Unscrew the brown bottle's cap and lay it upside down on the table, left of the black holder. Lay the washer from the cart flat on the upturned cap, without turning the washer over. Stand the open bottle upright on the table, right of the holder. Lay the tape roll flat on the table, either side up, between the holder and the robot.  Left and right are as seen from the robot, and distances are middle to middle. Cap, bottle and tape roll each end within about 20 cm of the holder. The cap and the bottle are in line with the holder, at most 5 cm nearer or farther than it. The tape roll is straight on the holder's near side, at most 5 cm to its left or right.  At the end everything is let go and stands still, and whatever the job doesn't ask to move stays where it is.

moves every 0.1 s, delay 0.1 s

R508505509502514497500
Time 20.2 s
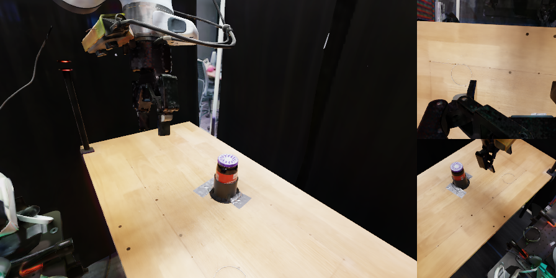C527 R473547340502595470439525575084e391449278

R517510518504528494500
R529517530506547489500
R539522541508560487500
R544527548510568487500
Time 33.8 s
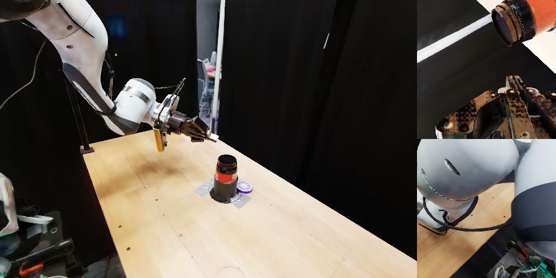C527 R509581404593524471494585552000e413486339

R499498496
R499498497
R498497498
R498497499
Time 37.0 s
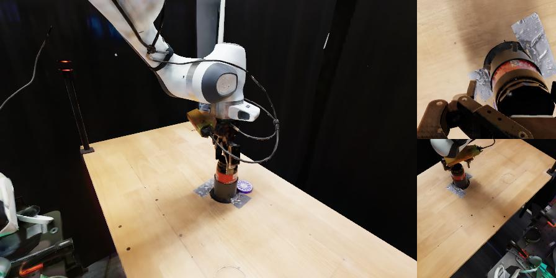C527 R515595382502600495469505595084e439474310

R511503510503500502460
R508501508503500502460
R508501507503500502460
R509503503502501502460
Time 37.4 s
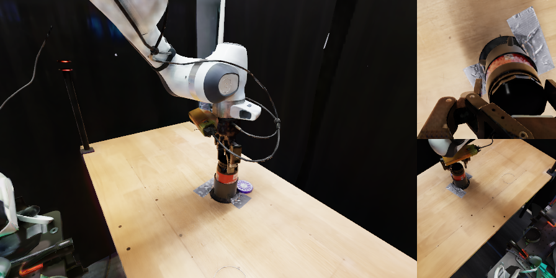C527 R515594385502600497469504595068e440475310

R510505499502501502460
R509505499502501502460
R509505499502501502460
R509505499502501502490
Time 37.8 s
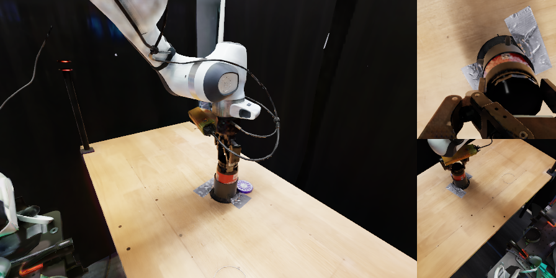C527 R515594385502600497469504595063e440475310

R509505499502501502490
R509505499502501502490
R509505499502501502490
R509505499502501502490
R509493499502501502490
R509481499502501502490
R509462499502501502490
R509444499
R510428499
R509419499
R514425490502500502460
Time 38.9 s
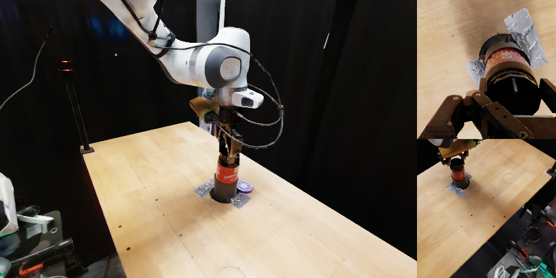C527 R516584385502600496469504595062e438472308

R518434482502500502460
R529455463503500502460
R538472451503500502490
R542494443504500502490
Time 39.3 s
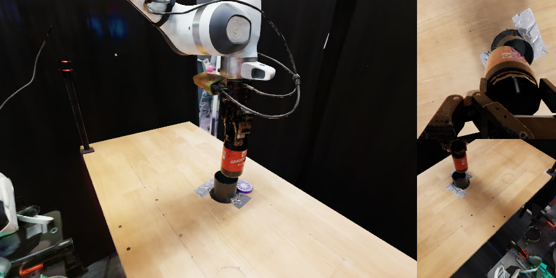C527 R520568378502600495470505595061e434467303

R543509439504500501490
R536524448504499501490
R532533460504499500490
R524539480505499499490
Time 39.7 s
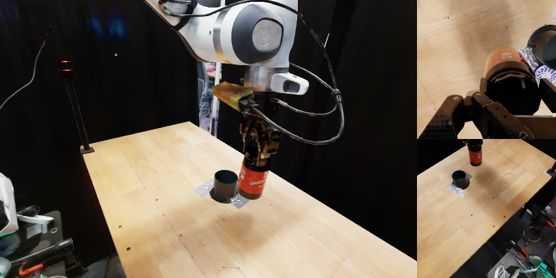C527 R531572358499600494470506595061e438467298

R518542494505499499490
R514536505505499498490
R513529508505500498490
R514520509505500498490
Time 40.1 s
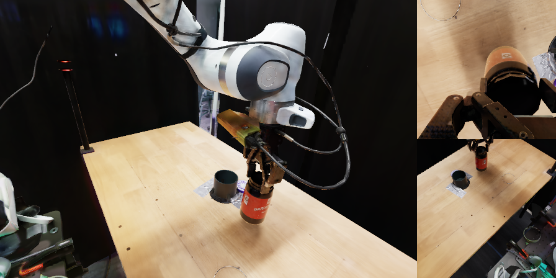C527 R533586352498600494469505595061e442470298

R515513508504500497490
R515510507504500497490
R515509507504500497490
R515506506503500497490
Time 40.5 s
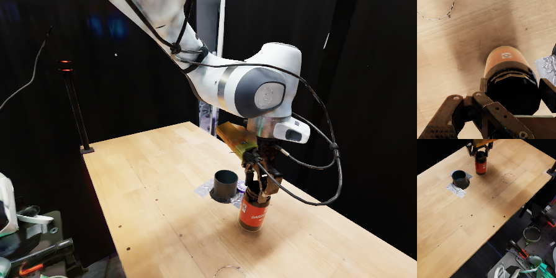C527 R533593353498600495469504595061e444473299

R515504505503500497490
R514504505503500497490
R514504505503500497490
R514504505503500498490
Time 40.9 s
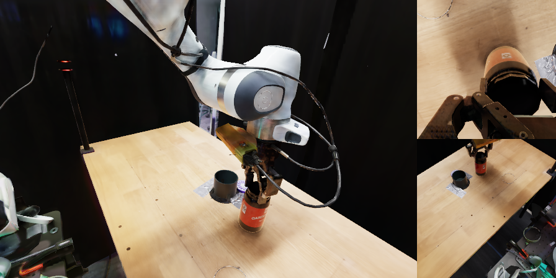C527 R533594353498600496469503595061e445473299

R514504504503500498490
R513503504503500498490
R512503504503500498490
R511503504
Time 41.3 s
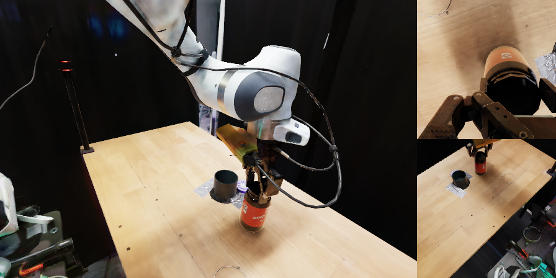C527 R533594353499600496469503595061e445473299

R511503503
R509503503
R508503502
R507503502
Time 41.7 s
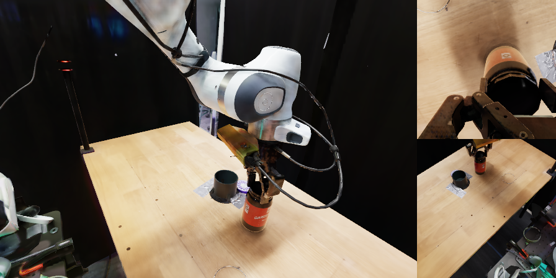C527 R535594353500600497469503595061e445473299

R506503502
R505503503
R505503503
R504503502
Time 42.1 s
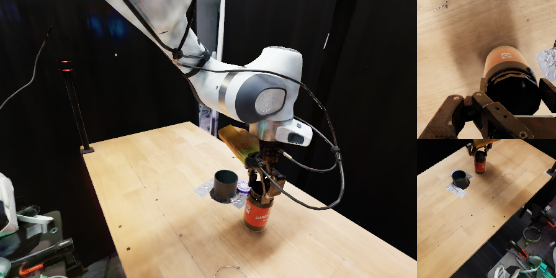C527 R535594354501600498469502595061e445474299

R502503502
R502502502
R501502501
R500502501
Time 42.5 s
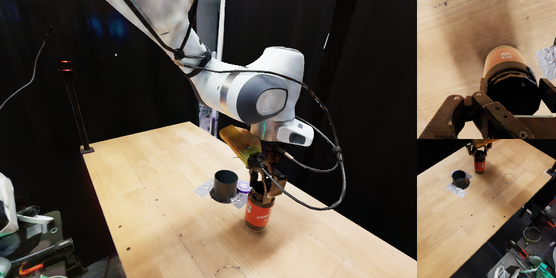C527 R536594354501600498469502595061e446474299

R500502501
R499503501
R499502501
R499502500
R498502500
R500504501501500502490
R501505502502500502490
R501505502502500502523
R500504502501500502523
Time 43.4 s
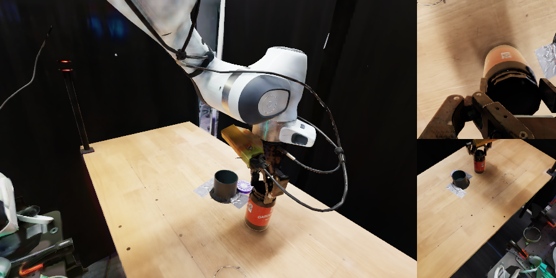C527 R537594354500600500469500595061e446475299

R498503502500500502523
R498501502500500501517
R501485504500500501508
R504471506
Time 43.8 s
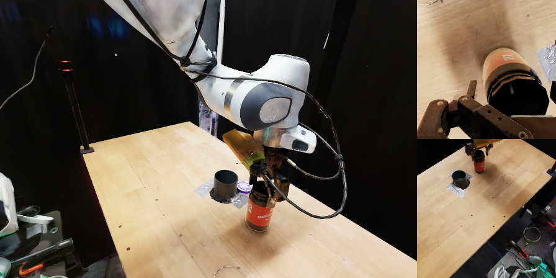C527 R537597354499600500469499595083e448476299

R506460513
R506454519
R504461534498500504500
R502470547498501505500
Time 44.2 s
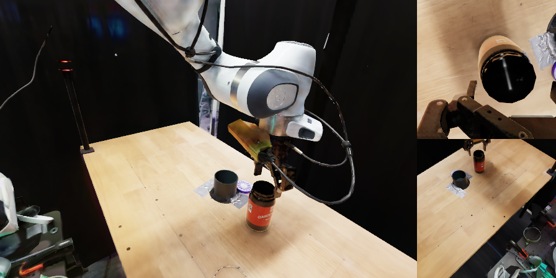C527 R541590358500600502469498595084e448477300

R501487559497502506500
R501501565497503506500
R501518563496503506500
R502529558496504505500
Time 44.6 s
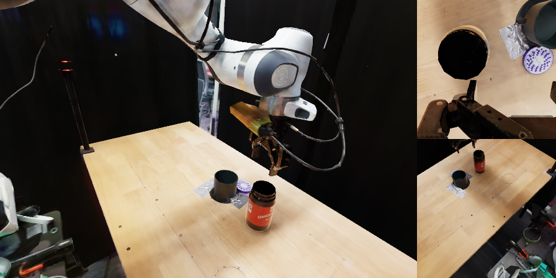C527 R541587374495600501468497595084e451485307

R501540548497504503500
R501545540497504501500
R498545528497503501500
R498542521497503500500
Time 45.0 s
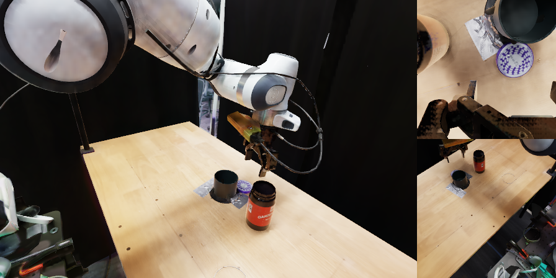C527 R539602389491600501468496595084e456501316

R498535512497503499500
R499530507497503497500
R500519503497503497500
R500510500497503497500
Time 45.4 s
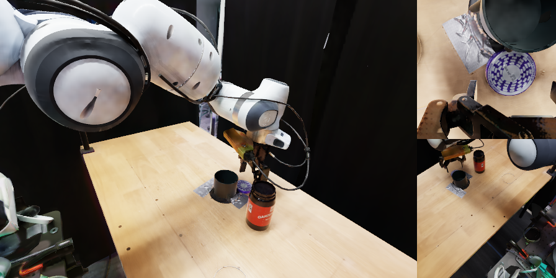C527 R537617393489599501469496595084e457512319

R502499500497502497500
R503492500497502496500
R504488500497502496500
R504487500497502496500
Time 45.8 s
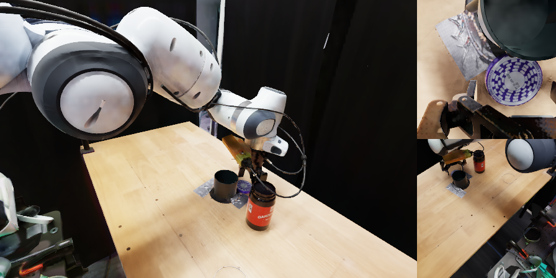C527 R536621393489599501469496595084e458514320

R503487499497502497500
R502487498496502497500
R501488499497501498500
R499490499
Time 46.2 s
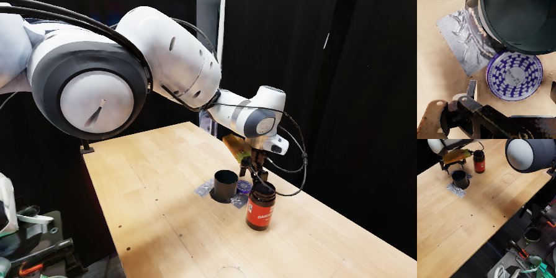C527 R538621393491600500470497595084e458514320

R497492498
R496496497
R496499496
R496501496
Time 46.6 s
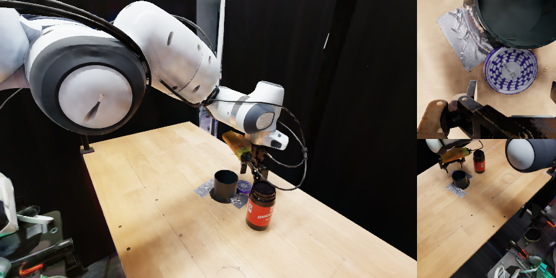C527 R538618394493600499471499596084e457513320

R497501497
R498501498
R499500498
R499500499
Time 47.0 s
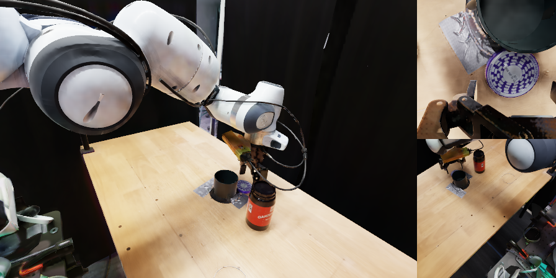C527 R537618393492600498471499596084e457513320

hold
hold
hold
hold
hold
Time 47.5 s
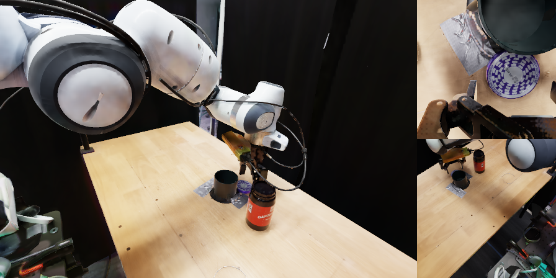C527 R537618393492600498471499596084e457512320

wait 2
R499504500
R498507500
R496511499
R495514500500500499500
R497513501
R498511502
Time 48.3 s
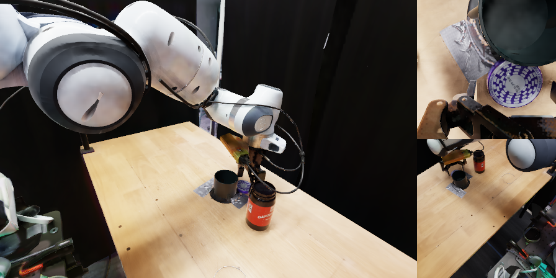C527 R535621392490599497470500595084e457512320

R500507502
R502504503
R502502503501501497460
R502500503501501497460
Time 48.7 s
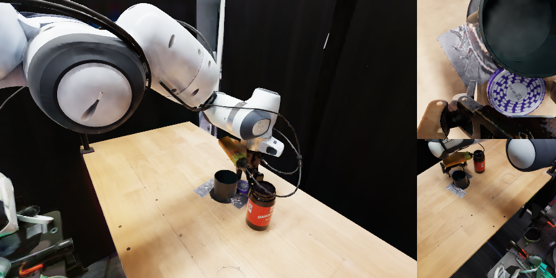C527 R534623392490599497470500595082e457512320

R502500503500501497460
R503500502500501498460
R506497504500501498460
R509494505501501498460
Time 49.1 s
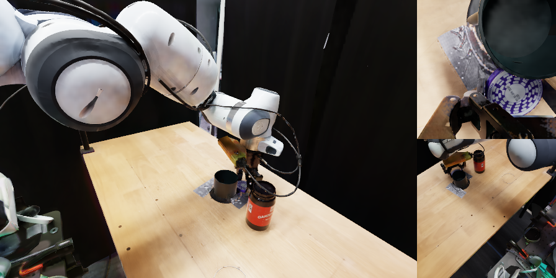C527 R534623392491600497470500595066e457511320

R508486511501503497460
R506479517501504496490
R494473528501509495490
R482469537501513494490
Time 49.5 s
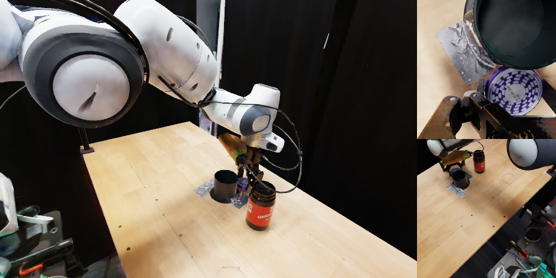C527 R534619394492600498472499596066e456510320

R465473543500521494490
R454479544500527494490
R445490540499534495490
R442499535499540496490
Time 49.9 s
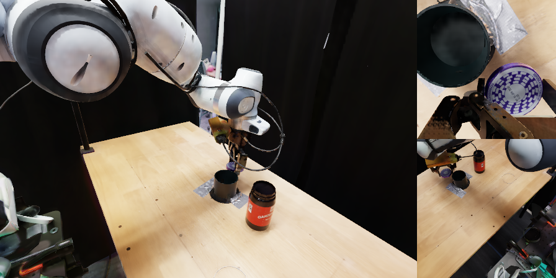C527 R524611407496600500491500600066e450504324

R446510527500538497490
R452517523501535498490
R465523514501525498490
R477526509502517498490
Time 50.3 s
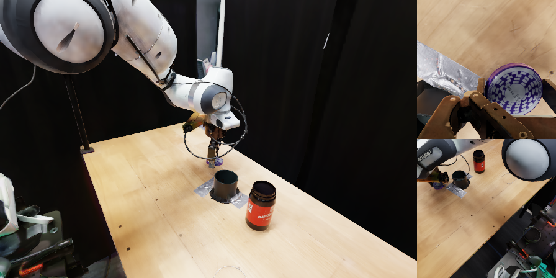C527 R506613416498600498525502597066e443499329

R489525505502510499490
R496523503502507499490
R502518504503505499490
R504515506503504499490
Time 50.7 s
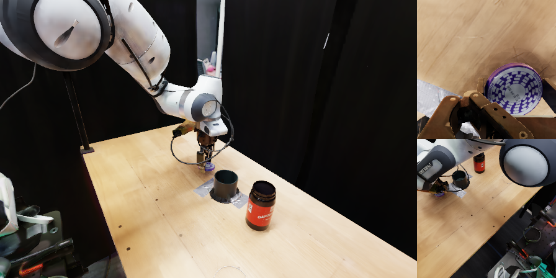C527 R500620416498600498533503594066e441499331

R504511507503503499490
R504508508503503499490
R504505508503503499518
R504504508503503499518
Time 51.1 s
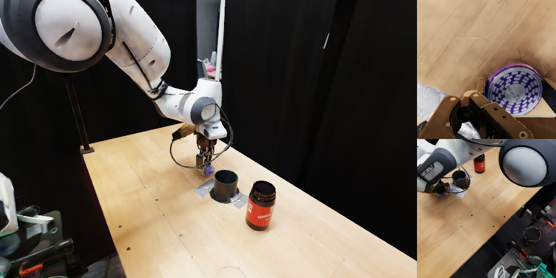C527 R500622416499600498534503594066e441499331

R505503507500502492518
R506502507498502485512
R507500506493502475500
R505496505490501468500
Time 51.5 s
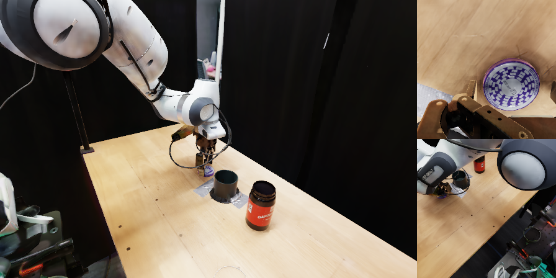C527 R501622416505600496535502594084e438499333

R505494505489501464500
R505493505489500463500
R507494504490500464500
R510497505491499464500
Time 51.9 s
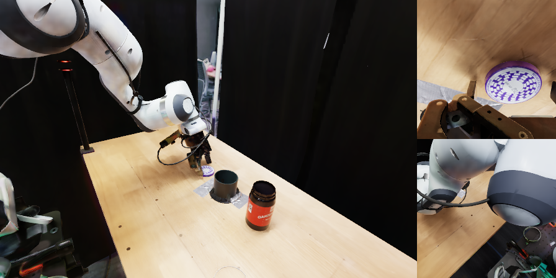C527 R501622415538591482536503593084e424499341

R511500507493499470500
R510502508494499476500
R509501510497499484500
R509498512499499490500
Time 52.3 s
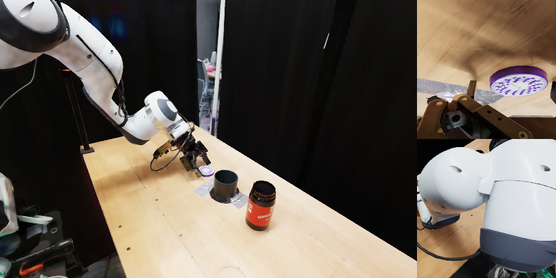C527 R502622413560576476536501593084e412502347

R509496514500499493500
R508495514500499495500
R507495515500499496500
R505497515500499496500
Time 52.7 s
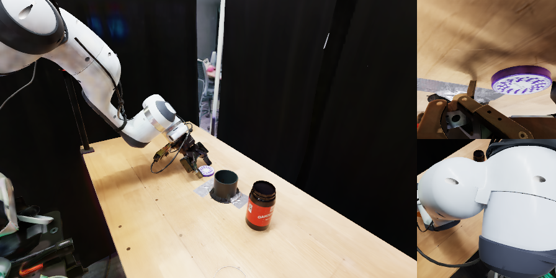C527 R503622413563573475537500593084e410504348

R503498514500499497500
R502500511
R501500507
R501500503
